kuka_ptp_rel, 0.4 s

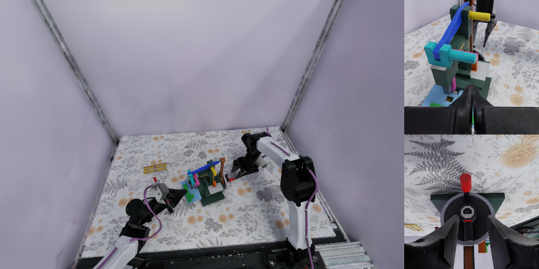R joints 11 121 100 -72 -16 86, 373 -147 84, -9 27 -96, -96 -27 1, 37. L joints -17 55 14 47 42 -5, 247 110 198, 51 -86 7, -86 -51 1, 0. Camera -95 53 879, 70 -5 -72, -9 -100 -2

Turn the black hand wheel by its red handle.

R: PTP_REL {A1 0.12, A2 0.32, A3 -1.85, A4 2.34, A5 -0.05, A6 0.21}
R: GRIP(36.5)
